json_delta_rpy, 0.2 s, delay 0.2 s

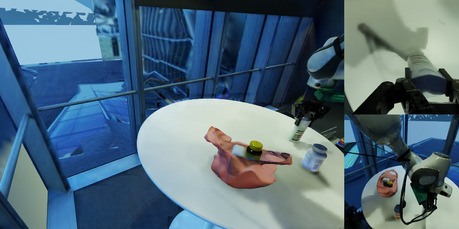R 509 -290 97, 0 1 -100, 61 80 1, 44. Camera 273 532 458, 75 -47 -47, -52 -86 3

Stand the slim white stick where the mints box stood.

{"arm": {"position": {"x": -2.3, "y": 1.0, "z": 4.4}, "rotation": {"roll": -0.3, "pitch": 0.3, "yaw": 0.1}, "grip": 0.77}}
